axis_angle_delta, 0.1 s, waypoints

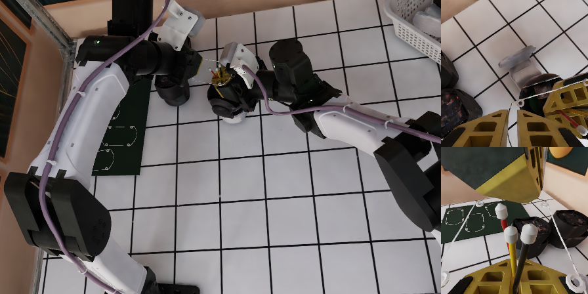R 428 173 147, 24 95 -19, 97 -25 0, 2. L 448 215 195, 48 -31 -82, -53 -85 2, 4. Camera -10 -20 877, 36 22 -91, 8 -98 -20

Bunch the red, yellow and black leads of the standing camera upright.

right position: 0.0 0.0 0.0; rotation: -0.41 0.70 -0.59 1.0; gripper: 2.0
left position: 0.2 0.1 0.1; rotation: -0.04 -0.76 0.65 0.7; gripper: 0.0
